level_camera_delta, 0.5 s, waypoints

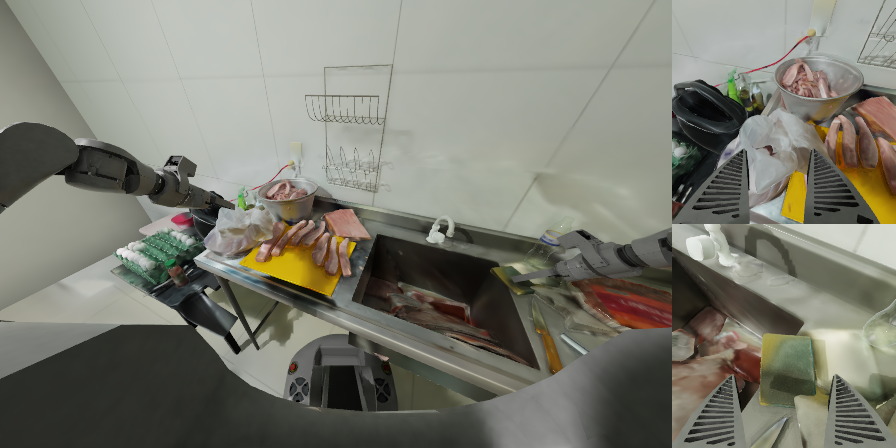R 701 536 448, -10 88 47, 98 0 21, 119. L -415 336 593, 5 67 74, 100 0 -6, 79. Base. Camera 608, 0 57 82, 100 -1 0

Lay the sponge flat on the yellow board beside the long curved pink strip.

R505498503499500500501 L500500500500500500501
